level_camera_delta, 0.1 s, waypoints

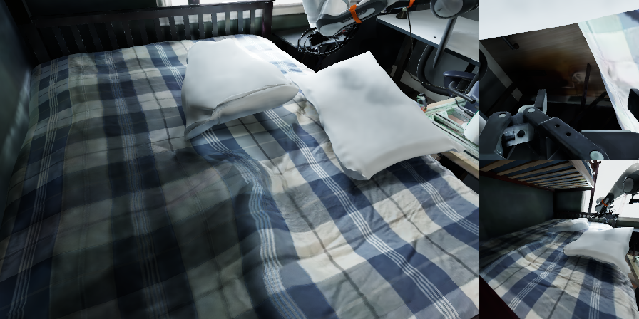R 438 503 1380, 47 78 41, -88 46 13, 83. Camera 749, 1 67 74, 100 -1 0

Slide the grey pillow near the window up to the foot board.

R498510510496499499499
